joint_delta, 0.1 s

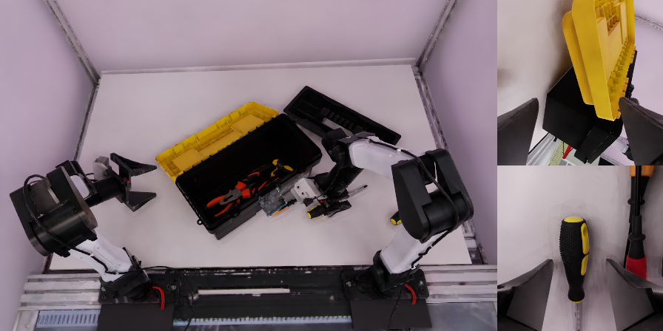R joints 19 94 51 -52 -29 -100, 214 -177 25, -23 43 -87, 88 47 -1, 61. L joints 33 93 35 -16 62 -31, 277 297 74, 60 -67 -43, 44 -17 88, 88. Camera -199 -9 956, 51 3 -86, -1 -100 -4

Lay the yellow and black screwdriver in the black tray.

R500499495505495499459 L500500500500500500501
